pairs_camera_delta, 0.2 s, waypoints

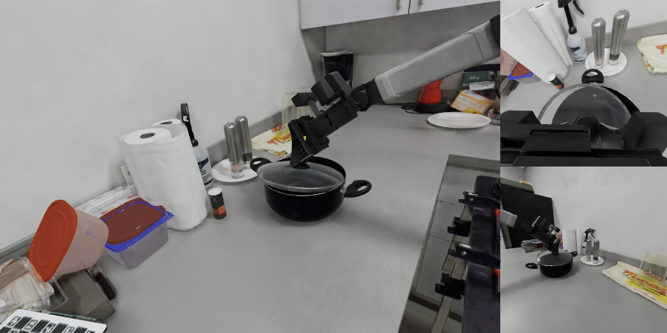R 141 -17 731, -62 45 65, 62 -23 75, 63. Camera 483, -13 -89 -44

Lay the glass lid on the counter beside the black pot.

position x=+1 y=-4 z=+2 rotation rx=+0.7 ry=-0.1 rz=+0.3 grip=-41
